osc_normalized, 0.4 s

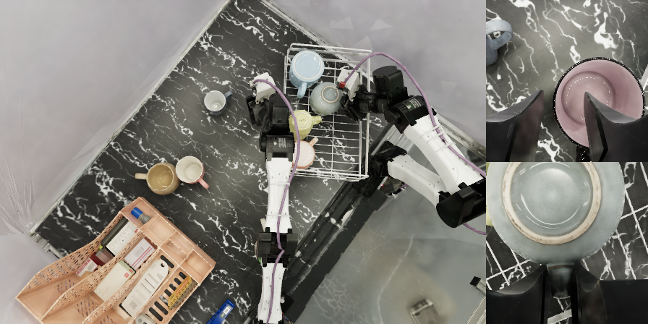R 226 -360 101, 65 12 -75, 18 -98 -1, 17. L 433 -207 94, 69 -41 -59, -50 -87 1, 37. Camera 278 68 1057, 9 -10 -99, -78 -62 0

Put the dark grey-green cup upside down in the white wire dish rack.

[0.009, 0.019, -0.046, 0.000, 0.006, 0.001, 0.99, -0.001, 0.000, -0.004, 0.000, 0.000, 0.000, 0.16]
